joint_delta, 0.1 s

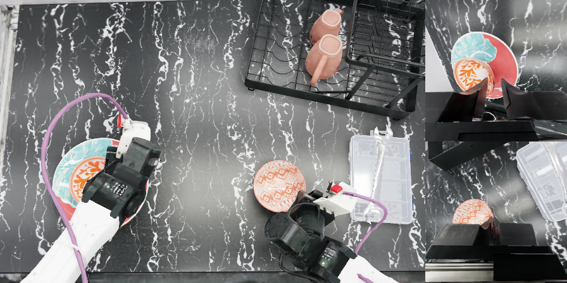R joints 53 74 27 -12 53 71, 247 -167 60, 83 -24 -51, -42 -87 -26, 4. L joints -27 83 57 -45 -26 -15, 279 234 96, 45 24 -86, -5 -96 -29, 34. Camera 123 39 1025, 25 0 -97, -1 -100 0

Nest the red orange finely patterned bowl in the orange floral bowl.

R506450562386496493496 L497493547437499496501
